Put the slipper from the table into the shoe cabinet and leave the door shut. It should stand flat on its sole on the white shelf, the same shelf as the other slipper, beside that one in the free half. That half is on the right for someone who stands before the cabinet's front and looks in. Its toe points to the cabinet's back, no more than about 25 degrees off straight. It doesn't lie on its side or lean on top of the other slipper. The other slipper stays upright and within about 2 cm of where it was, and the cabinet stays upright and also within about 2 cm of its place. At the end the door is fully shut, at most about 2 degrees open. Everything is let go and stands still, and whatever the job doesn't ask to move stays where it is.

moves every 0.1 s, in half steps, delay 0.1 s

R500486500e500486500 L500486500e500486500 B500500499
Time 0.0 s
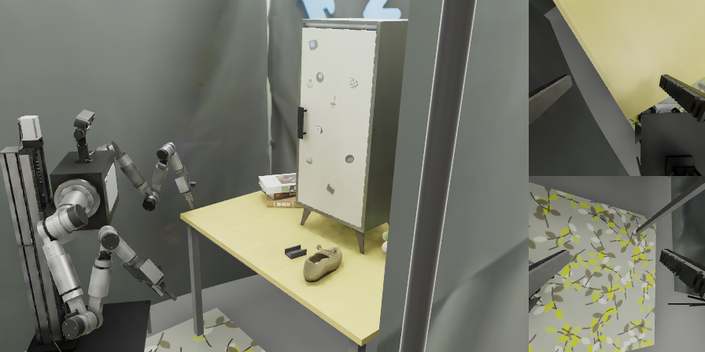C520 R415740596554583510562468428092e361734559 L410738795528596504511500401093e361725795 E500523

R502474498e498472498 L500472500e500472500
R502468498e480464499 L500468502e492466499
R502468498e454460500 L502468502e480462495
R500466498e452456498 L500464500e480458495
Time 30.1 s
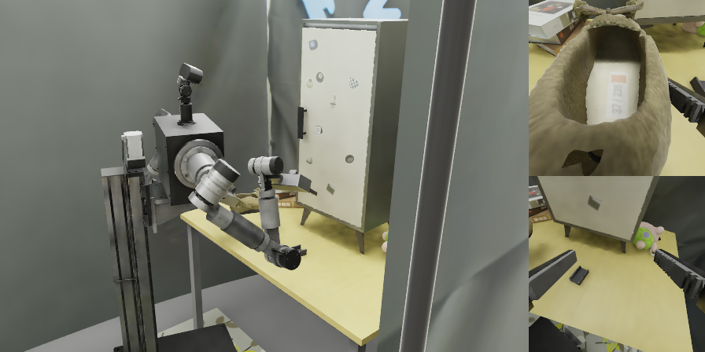C520 R536656645557550565580486441078e507679567 L481708729574550545551500414083e371688736 E500523

R493450625522492493500
R493450625523492493495
R493450625524494491500
R493450625524494491500
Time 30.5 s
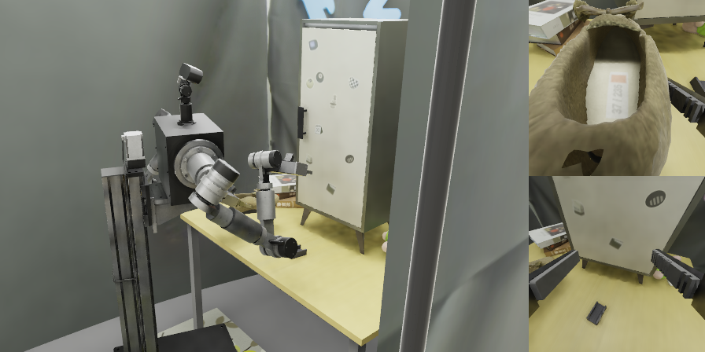C520 R535645673556534576582492443073e503677577 L481708729574550545551500414083e371688736 E500523

R493450626524492491500
R491450624524492491495
R492450622523494493495
R492454616522494493495
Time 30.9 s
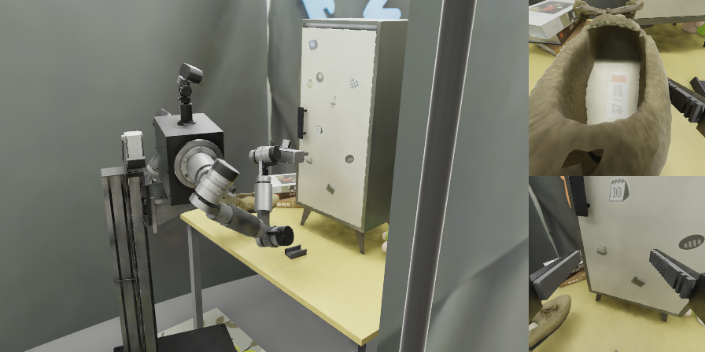C520 R534636697554518582584497446070e501674585 L481708729574550545551500414083e371688736 E500523

R493456607520494492500
R495462589516494495500
R494470572513496494500
R496480549510498497500e476486528
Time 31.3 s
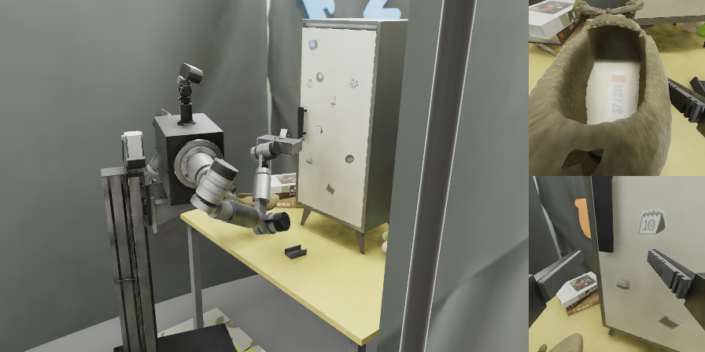C520 R533627720551503586586500449066e497668595 L481708729574550545551500414083e371688736 E500523

R495486532505498498500e478492520
R499492515
R499498504
hold
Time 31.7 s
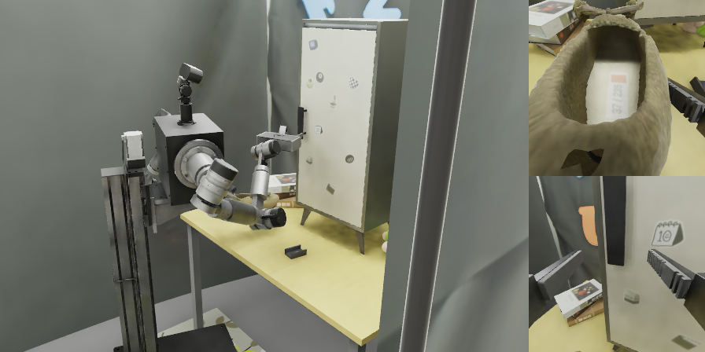C520 R532626724550500587587501450066e495666599 L481708729574550545551500414083e371688736 E500523

hold
R510498514500500500494
R517496529502500501494
R522494539502500501492
R527496545499500502494
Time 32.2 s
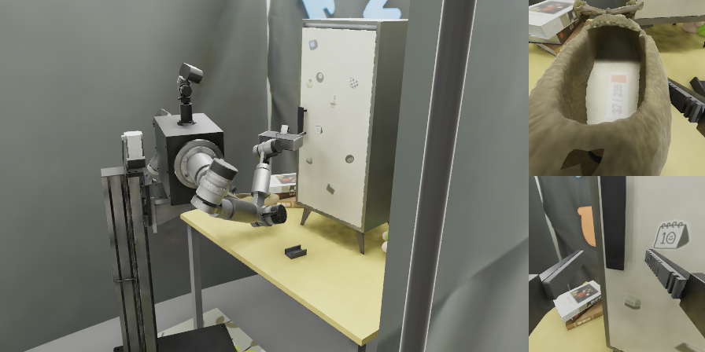C520 R536625729550500587587501450058e495663601 L481708729574550545551500414083e371688736 E500523

R524496542500500500492
R517496536501498498493e490474522
R516498529500498500492e487478521
R512498525499500502494
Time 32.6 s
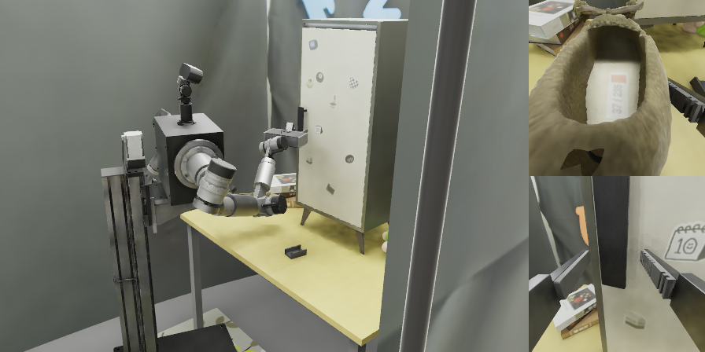C520 R541625737550500587587501450048e495657605 L481708729574550545551500414083e371688736 E500523

R504496512500500500461
R499496502500500500463
R500498500500500500474
R500500500500500500481
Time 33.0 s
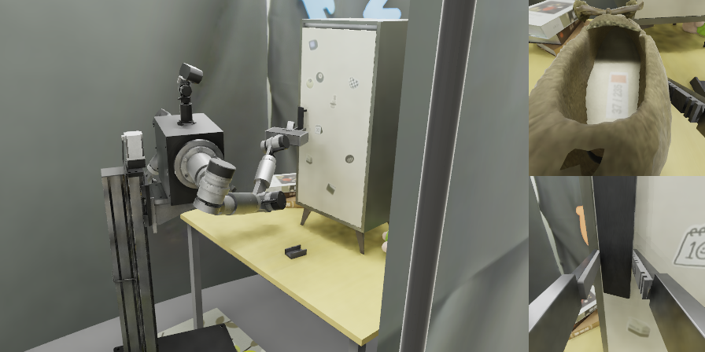C520 R541625739549500587587501451029e495656606 L481708729574550545551500414083e371688736 E500523

R500500500500500500481
R500500500500500500481
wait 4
R489498488500496500490
R477498475500492500490
R459502452500484500490
R445502432500478500490
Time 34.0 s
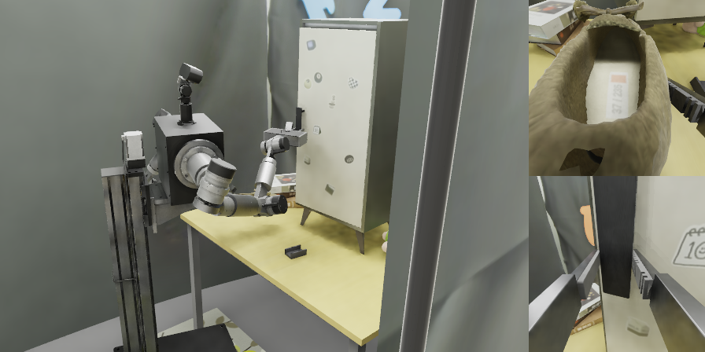C520 R536625733543501590590500457030e498661601 L481708729574550545552500414083e371688736 E500523

R445502413502476501490e526560424
R447504401500474500490e529556415
R454504395499472502490
R461504391499472502490
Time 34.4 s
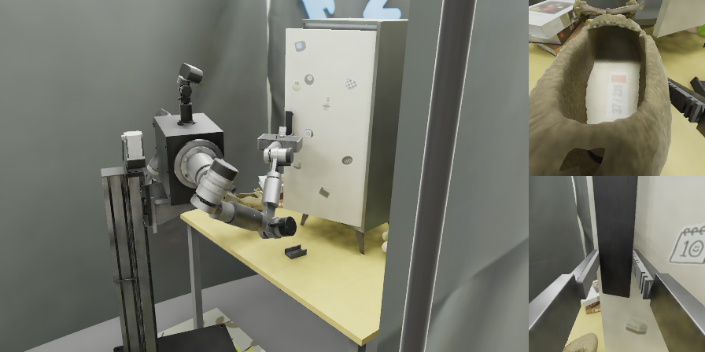C520 R525625716527500596596500473030e505670586 L481708729574550545552500414083e371688736 E500523

R473504389500472500490
R480504387500472500490
R489504384499472502490e538506384
R499502381500474500490e526504386
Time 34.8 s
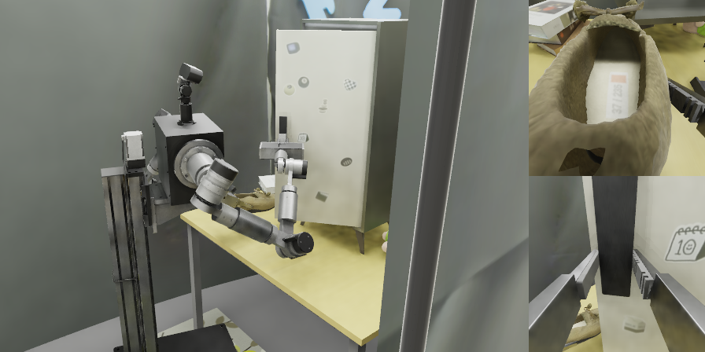C520 R518625688502500600600500498030e518673559 L481708729574550545552500414083e371688736 E500523

R506500384500472500490
R517502383498472499490
R525500384499474502490
R531500386499472502490e491500440
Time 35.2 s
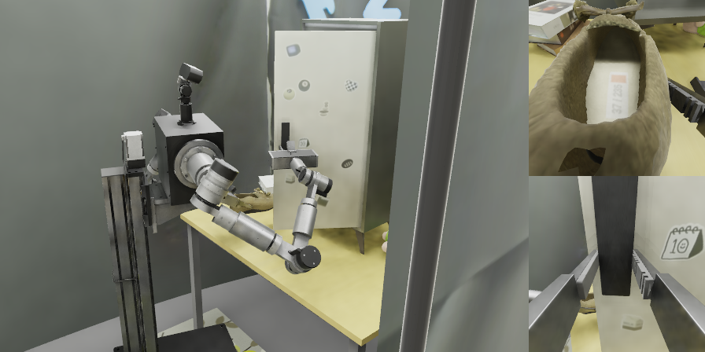C520 R519625666483500599599500517030e522672539 L481708729574550545552500414083e371688736 E500523

R538500395500472500490e495496465
R544500403500476500490
R540498421500480500490
R536498438500482500490
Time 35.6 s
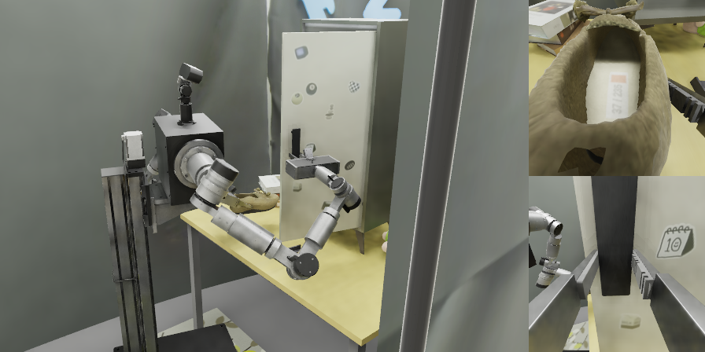C520 R528625642462499593593500538030e523670530 L481708729574550545552500414083e371688736 E500523

R525498458500488500490
R517498474500492500490e505496510
R508498488e500500513
hold
